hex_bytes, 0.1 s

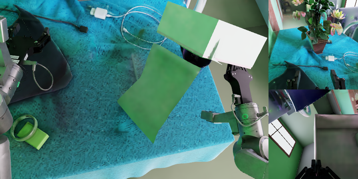R 315 641 379, -8 -11 99, -85 -50 -13, 3. L -235 602 421, 12 26 96, 99 -1 -12, 70. Camera 852, 5 92 39, 100 -5 0

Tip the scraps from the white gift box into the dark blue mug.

80C8027ED7E17CF7D7FFF800800800800800800000
